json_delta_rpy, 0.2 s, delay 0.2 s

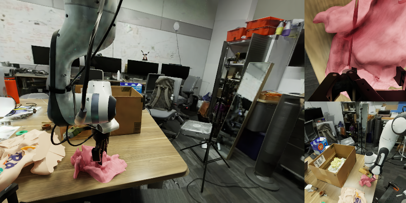R 439 -6 38, 1 0 -100, 98 19 1, 54. Camera 3 -260 450, 96 12 -27, 15 -99 9

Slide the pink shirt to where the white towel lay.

{"arm": {"position": {"x": -4.2, "y": 1.8, "z": 53.5}, "rotation": {"roll": 0.0, "pitch": -0.1, "yaw": 0.0}, "grip": 0.78}}
